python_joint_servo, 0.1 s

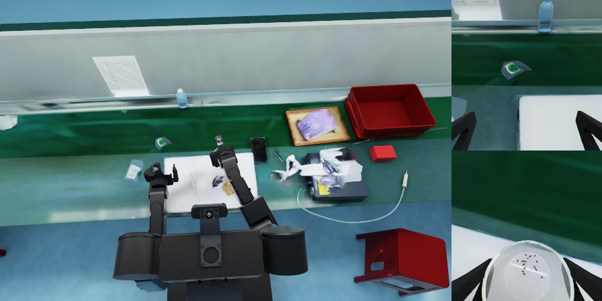R joints -20 0 25 -89 -5 -9 67, 505 -38 76, 63 18 -75, 30 -95 2, 69. L joints -4 -4 2 105 4 0 -32, 442 233 87, 93 1 -36, 2 -100 0, 99. Camera -90 -30 1234, 47 -3 -88, -5 -100 0
right.servo_j([-0.350, -0.003, 0.439, -1.562, -0.082, -0.152, 1.168])
right.gripper.move(0.069)
left.servo_j([-0.072, -0.073, 0.029, 1.833, 0.073, -0.002, -0.559])
left.gripper.move(0.099)

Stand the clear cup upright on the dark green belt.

right.servo_j([-0.483, -0.051, 0.423, -1.325, -0.112, -0.137, 1.095])
right.gripper.move(0.067)
